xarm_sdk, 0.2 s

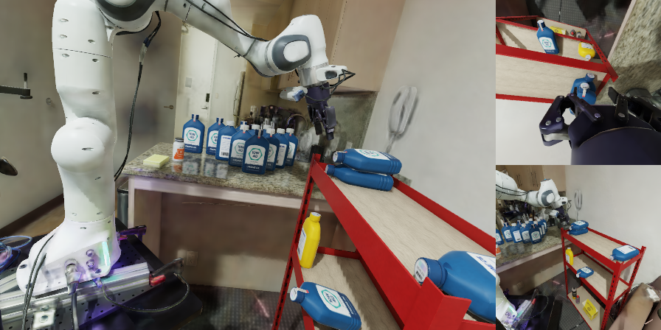R 566 -339 254, 34 -26 -91, 64 77 2, 73. Camera -196 -661 342, 75 61 -27, 66 -74 15
arm.set_servo_cartesian([565.7, -338.6, 254.0, 178.6, 24.9, 139.5])
arm.set_gripper_position(720)

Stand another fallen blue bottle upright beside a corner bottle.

arm.set_servo_cartesian([575.6, -359.4, 254.0, 179.9, 25.9, 136.6])
